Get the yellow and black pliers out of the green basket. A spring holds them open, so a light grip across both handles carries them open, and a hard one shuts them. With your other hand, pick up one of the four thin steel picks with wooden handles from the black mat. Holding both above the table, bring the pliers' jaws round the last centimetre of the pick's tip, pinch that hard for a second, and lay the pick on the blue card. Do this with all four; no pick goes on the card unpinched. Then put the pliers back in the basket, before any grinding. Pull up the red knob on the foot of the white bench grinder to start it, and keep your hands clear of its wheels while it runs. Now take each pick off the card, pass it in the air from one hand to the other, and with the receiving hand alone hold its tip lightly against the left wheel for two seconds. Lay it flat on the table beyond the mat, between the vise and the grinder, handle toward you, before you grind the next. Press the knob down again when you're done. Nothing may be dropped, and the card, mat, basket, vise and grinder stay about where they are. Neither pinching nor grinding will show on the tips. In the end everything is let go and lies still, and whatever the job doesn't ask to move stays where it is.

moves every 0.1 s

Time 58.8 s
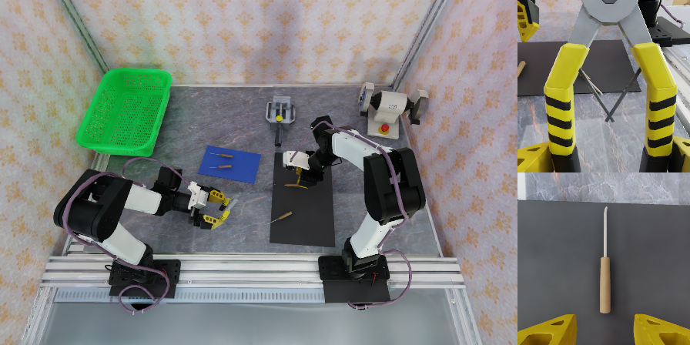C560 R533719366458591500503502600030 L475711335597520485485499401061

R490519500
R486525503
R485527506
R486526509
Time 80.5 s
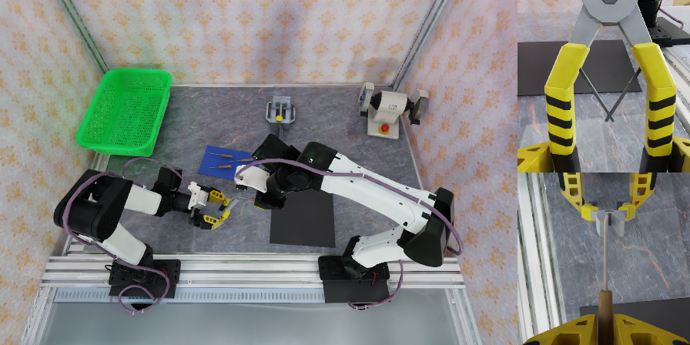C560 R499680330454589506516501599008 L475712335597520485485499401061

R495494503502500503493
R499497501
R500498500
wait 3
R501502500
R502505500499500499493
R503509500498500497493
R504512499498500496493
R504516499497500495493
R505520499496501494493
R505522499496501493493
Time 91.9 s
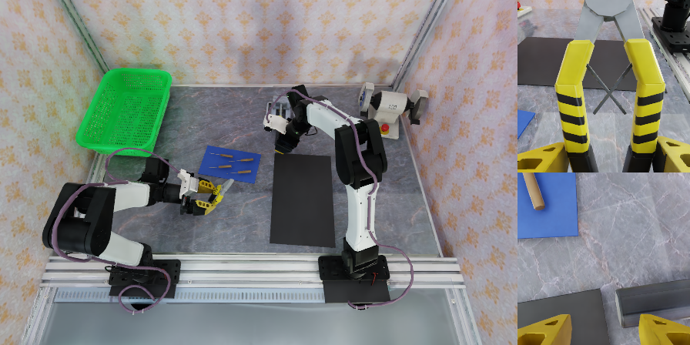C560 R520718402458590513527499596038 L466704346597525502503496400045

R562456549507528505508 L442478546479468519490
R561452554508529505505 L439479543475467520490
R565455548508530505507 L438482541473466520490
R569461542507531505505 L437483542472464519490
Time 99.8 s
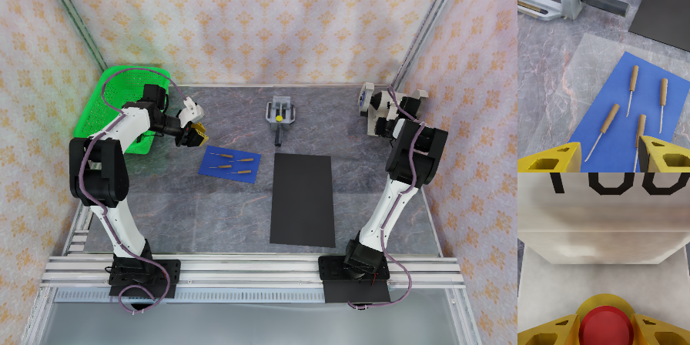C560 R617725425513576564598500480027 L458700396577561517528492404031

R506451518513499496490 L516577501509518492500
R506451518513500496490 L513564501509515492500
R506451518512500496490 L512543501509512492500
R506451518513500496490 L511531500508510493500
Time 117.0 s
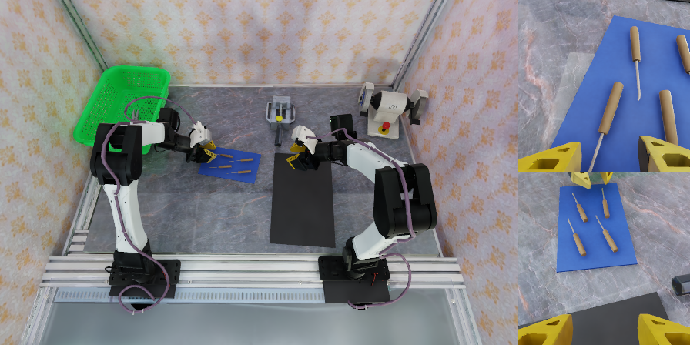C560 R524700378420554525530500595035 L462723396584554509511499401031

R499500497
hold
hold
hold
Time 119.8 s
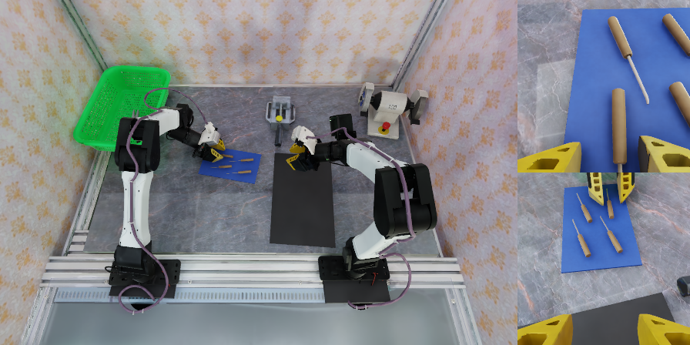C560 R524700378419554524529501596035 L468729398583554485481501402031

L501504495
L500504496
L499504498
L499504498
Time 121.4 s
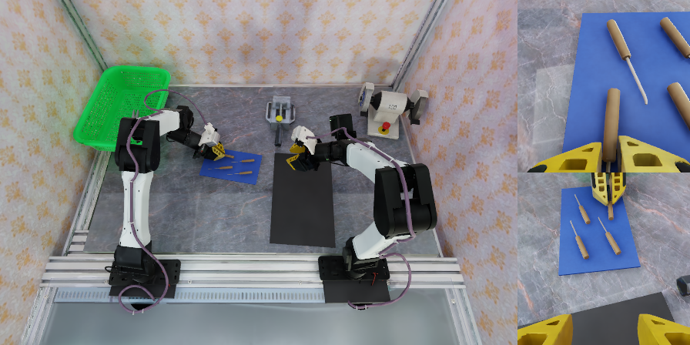C560 R524701378419554524529501596035 L469729397584552484481500402007

L504451498501501500494
L525437490502503500494
L546423486505504497494
L565417483508505495494
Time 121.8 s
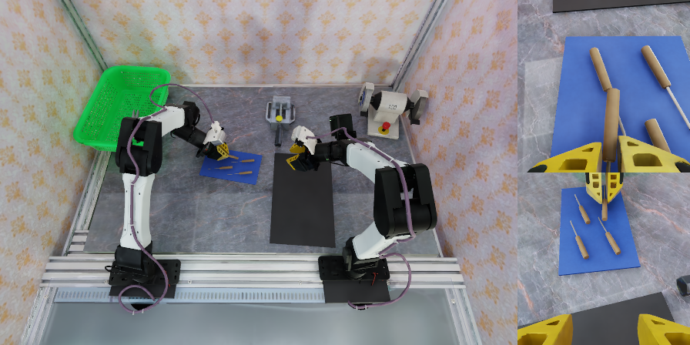C560 R524701378419554524529501596035 L476721392580556479476497403007

L572420479508504494494
L567436482506502494494
L560448487505500494494
L552458493505498494494
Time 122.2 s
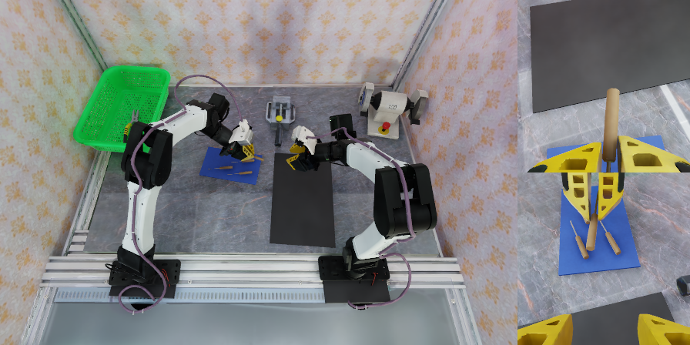C560 R524701378419554524529501596035 L498709383578557474469499405007

L548462496506498493494
L538463501507498492494
L529463504507498491494
L517463509507497491494
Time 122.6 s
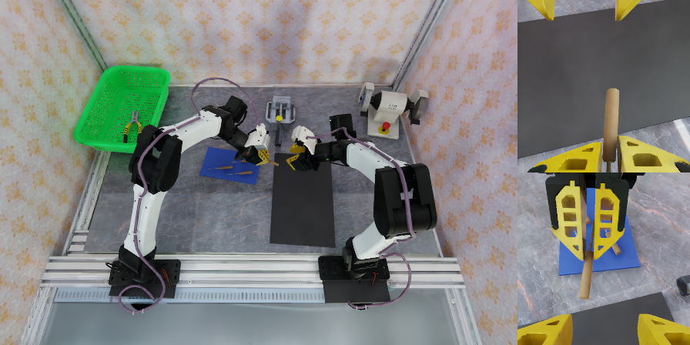C560 R524701378419554524529501596035 L508709379576559474469497405007

L510463511507498490494
L507463510507499490494
L506463508507500490494
L506463508507500490495
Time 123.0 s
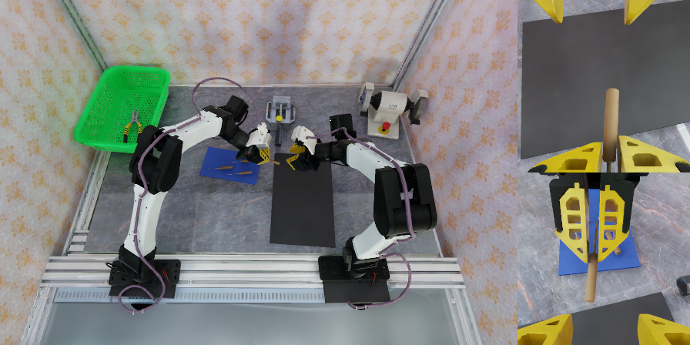C560 R524701378419554524529501596035 L509709380577559475471497404007

L506463508508500490495
L506465507507500491495
L505471504505501492495
L503483502502501494495
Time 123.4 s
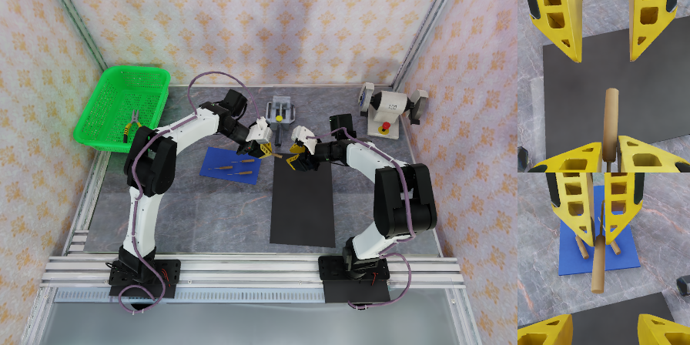C560 R524701378419554524529501596035 L510701381580555479471505404007

L502494501500501497495
L502499501
L501500500
hold
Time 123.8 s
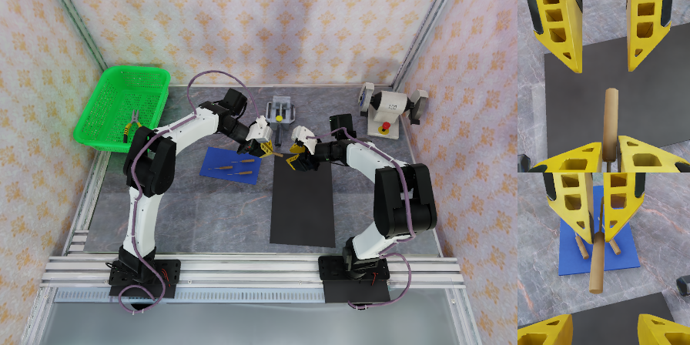C560 R524701378419554524529501596035 L511699381581554478470506405007

hold
hold
L500502501
L500503500
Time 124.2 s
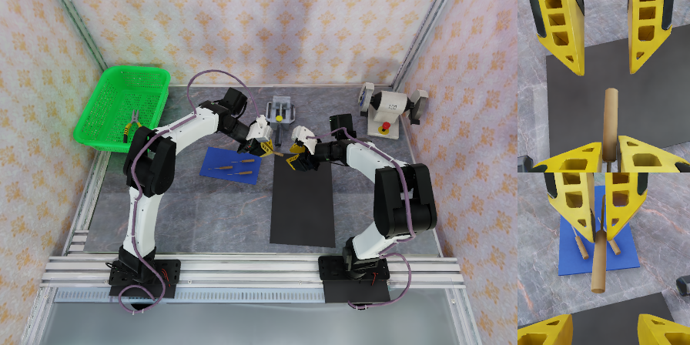C560 R524700378419554524529501596035 L511699381582553478470507405007

L500503500
L499504500
L499504500
L499504499
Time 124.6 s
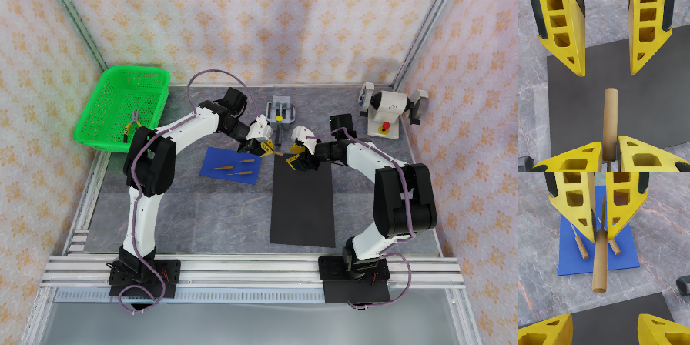C560 R524700378419554524529501596035 L511699381582553478470507405007

L500504499
L499504499
L499504499
L499504500
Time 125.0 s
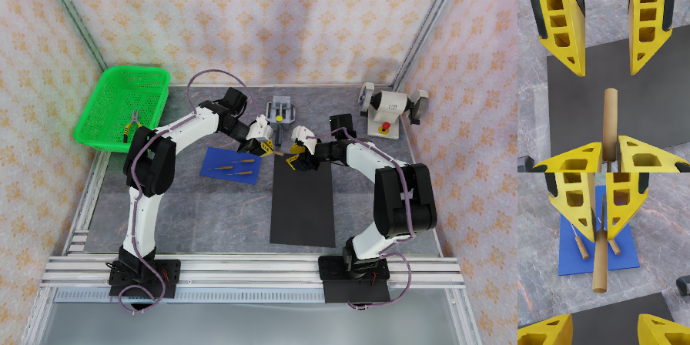C560 R524700378419554524529501596035 L511699381582553478470507405007

L499504499
L499504499
L500504499
L500503500
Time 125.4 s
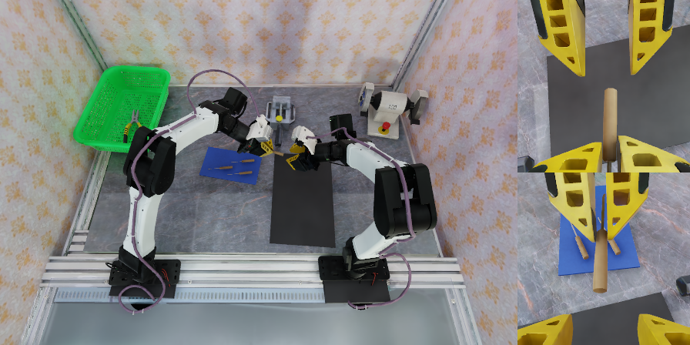C560 R524700378419554524529501596035 L511699381582553478470507405007

L499503500
L499503500
L500503500
L500503500
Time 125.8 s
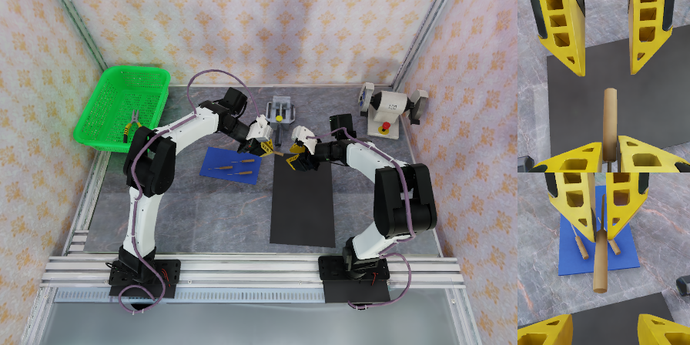C560 R524700378419554524529501596035 L511699381582553478470507405007

L500503500
hold
hold
hold
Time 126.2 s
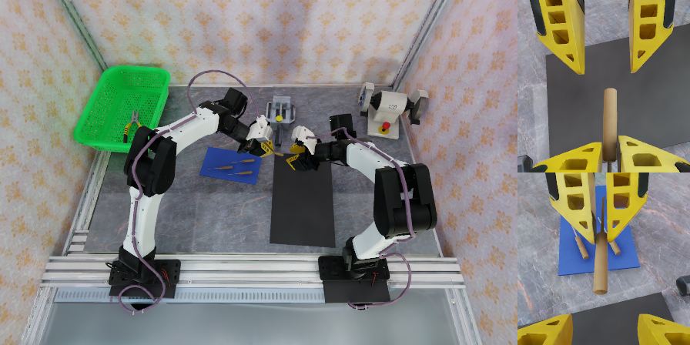C560 R524700378419554524529501596035 L511699381582554478470506405007

hold
R494500500499501500500
R487499501499502500500
R482500503499503500500
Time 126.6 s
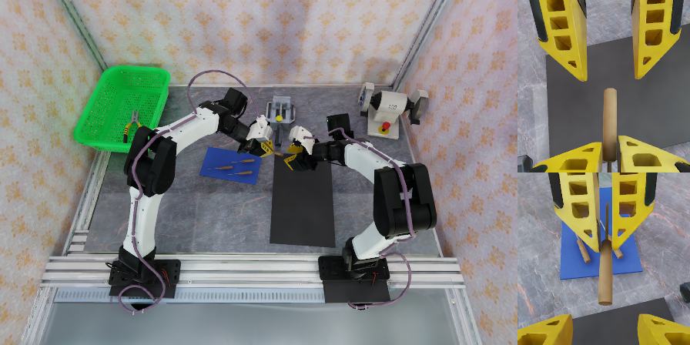C560 R521700377419554524528501596035 L511699381582554478470506405006

R480501505499504500500
R484503507499505500500
R487505508499505500500
R494505507499504499500
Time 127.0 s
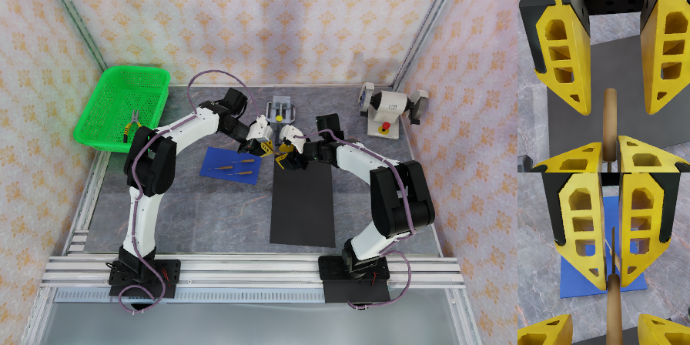C560 R515700379419554525529500596035 L511699381582554478470506405006

R499504505499504499500
R501502503499503500500
R501501503
R501502502
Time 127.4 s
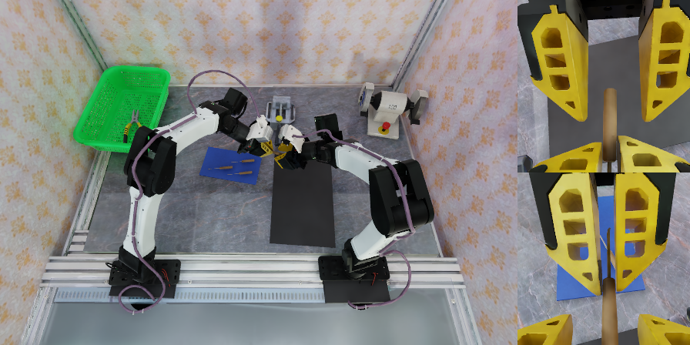C560 R514700379420554526531500595035 L511699381582554478470506405006

R501502501
R501502501
R501503500
R501503499
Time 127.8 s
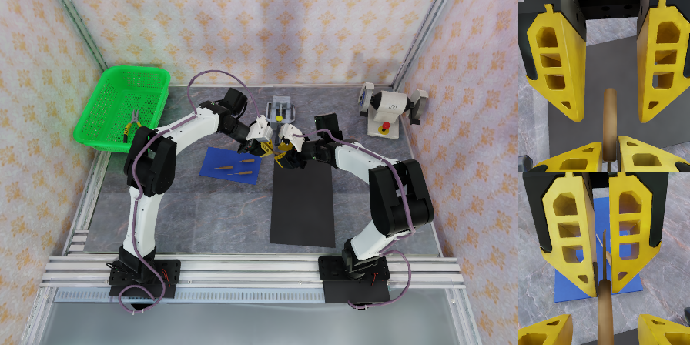C560 R514700380420554527532501595035 L511699381582554478470506405006

R501503499
R501503498
R501503498
R501502498
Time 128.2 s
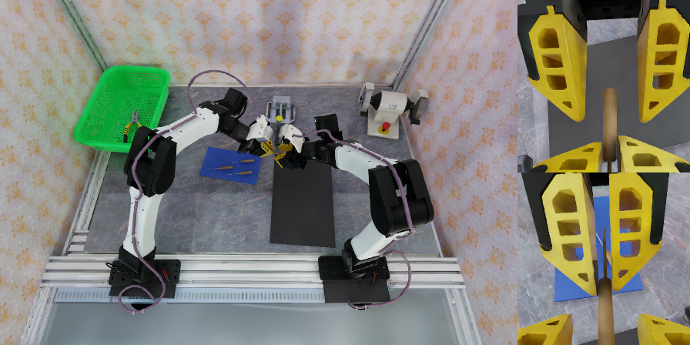C560 R515701380420554527532501595035 L511699381582554478470506405006

hold
hold
hold
R501500500500500499465
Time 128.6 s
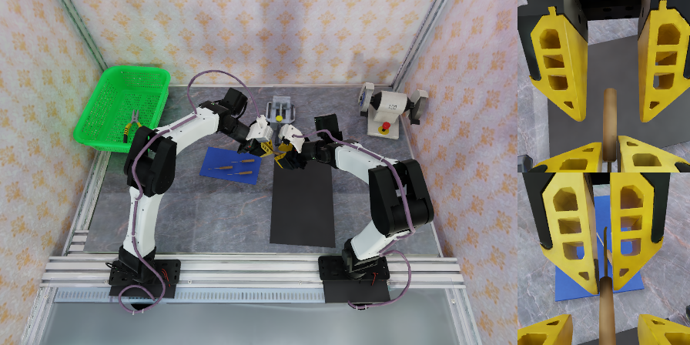C560 R515701380420554527532501595024 L511699381581554478470506405006

R501500500500500499465
R501500500500500499487
R500500500500500500493
R500500500500500500493
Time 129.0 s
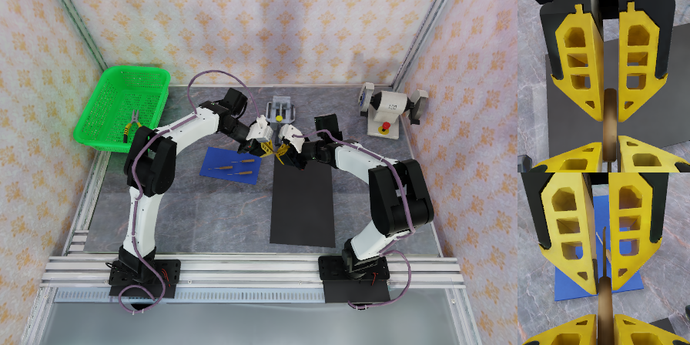C560 R515701380420554527532501595008 L511699381581554478470506405006

R500500499500500500493
hold
hold
hold
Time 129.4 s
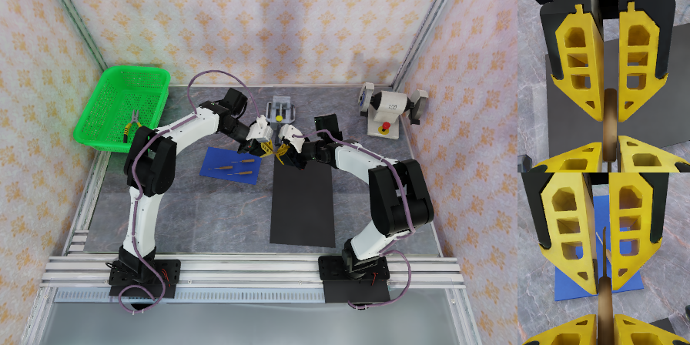C560 R515701380420554527532501595008 L511699381581554478470506405007

hold
hold
hold
hold
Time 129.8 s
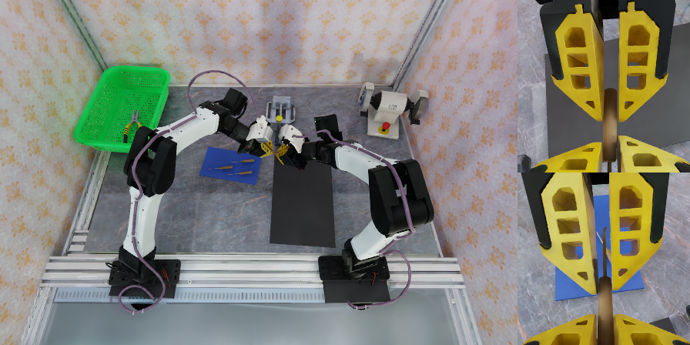C560 R515701380420554527532501595008 L511700381581554478470506405007

L500499500500500500525
L500499500500500500525
L500499501500500500519
hold
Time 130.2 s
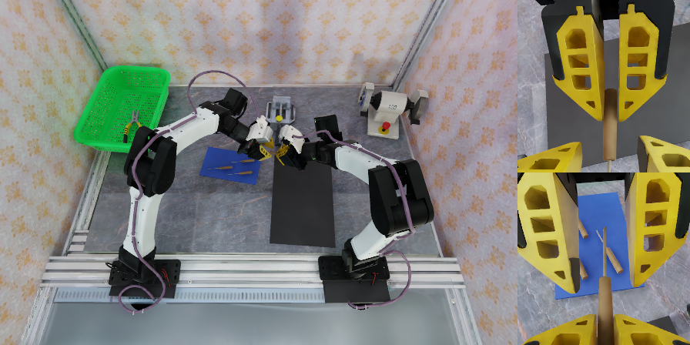C560 R515701379421555527532501595008 L511700381581554478470506405030

hold
hold
hold
hold
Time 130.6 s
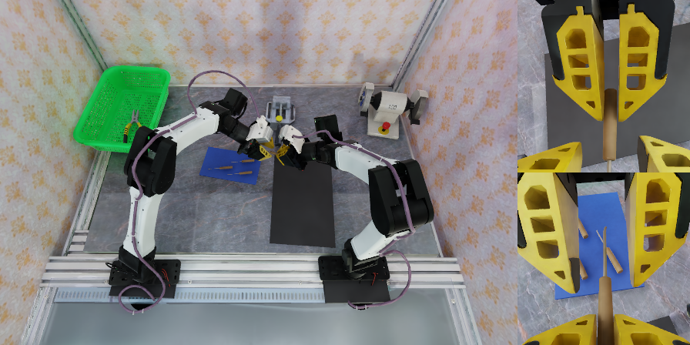C560 R515701379421555527532501595008 L511700381581554478470506405030

L495495502
L489491504
R507498498 L473489506500498499500
R514497496 L458485510501496499500
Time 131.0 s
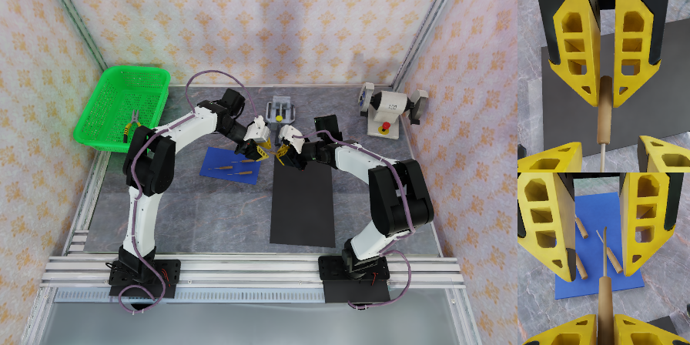C560 R515701379421555527532501595008 L509700381581555477471503404030

R533496493500503500493 L443498508501489498500
R551493491500506500493 L435511500500485498500
R561491501500517501493 L435518495501482497500
R561491510501526501493 L440517504505481495500
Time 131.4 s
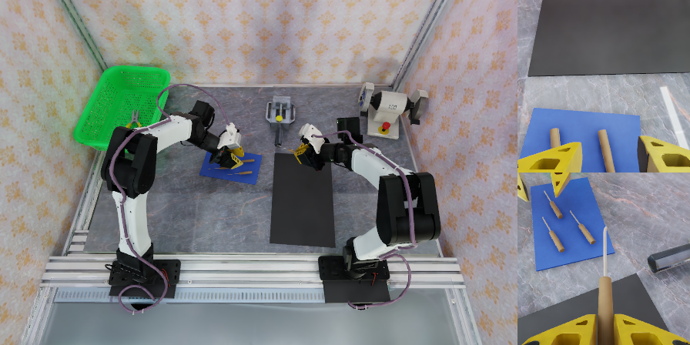C560 R532700380426555538546501589008 L485711379581557486488493401030

R557494518500532502493 L445518510508482495500
R558494528501538501493 L448518513509483495500
R562491537502542500493 L459515513509488496500
R565489540503544500493 L467511512510491496500
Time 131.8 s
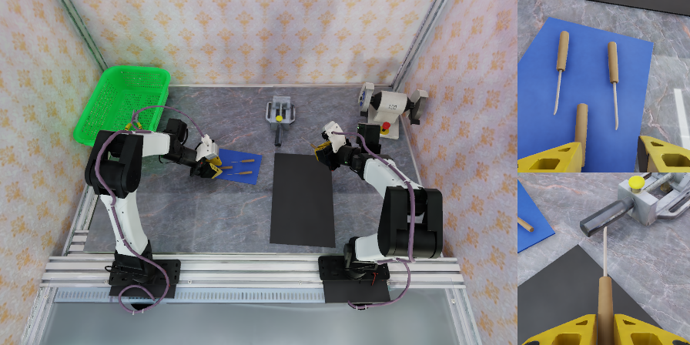C560 R549701386444557560575504566008 L467722380582557501507491401030

R568487542504546499493 L479504511510495496500
R570486541505547499493 L486503507508498497500
R572486541505547499493 L494499505507500497500
R575487541505548499493 L498497503506501497500
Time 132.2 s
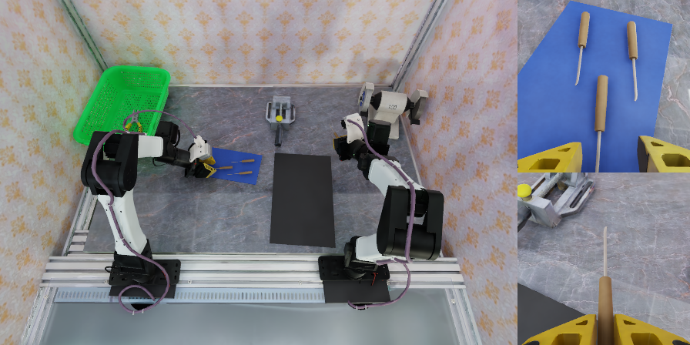C560 R567701395475558577596503530008 L462724382582556507511496401030

R574489542505547498493 L499498501504501497500
R573487544506546498493 L499498500503501497500
R559493541507536497493 L499498500503501497500
R547502538508527497493 L499498500503501497500
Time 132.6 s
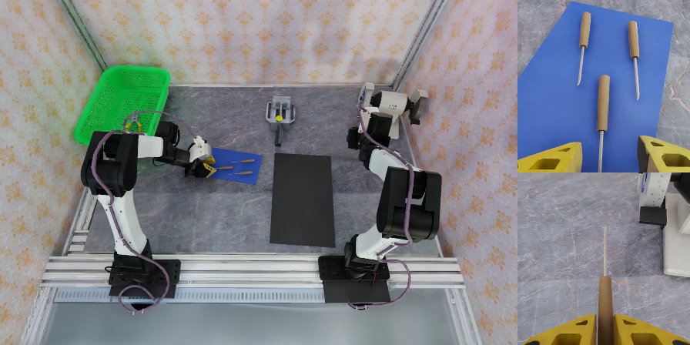C560 R583704404505560580600501493008 L462724382582556507511497401030

R533505530507517497493 L500498500502501497500
R523502525507511498493 L501497500502501497500
R518489521509508497493 L501498500
R515481519510506497493
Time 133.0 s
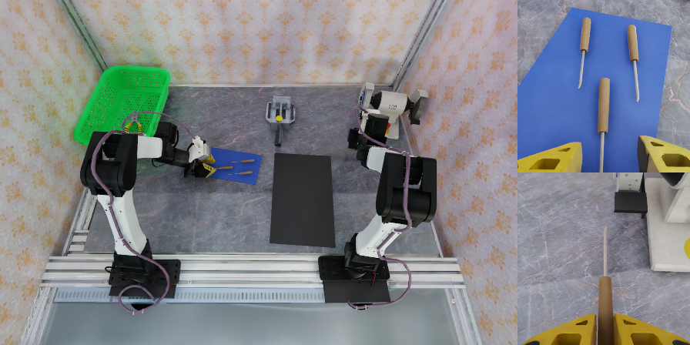C560 R587710407511561578599501485008 L462724382584554508510499401030

R514481517509505497493
R513483515508504497493
R512485514507504498493
R512485514507504498493
